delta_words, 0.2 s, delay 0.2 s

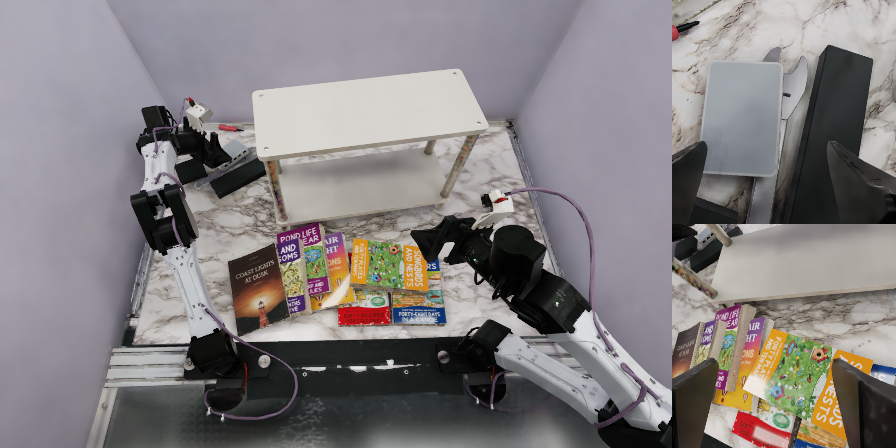R 208 667 354, -44 30 85, 86 40 31, 87. L -345 858 731, 63 49 61, 75 -16 -64, 87. Camera 945, 0 87 49, 100 0 0

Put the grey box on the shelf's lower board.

R right 0 L left 5 up 6 away 15 tipaway 4 cw 2 tipright 1
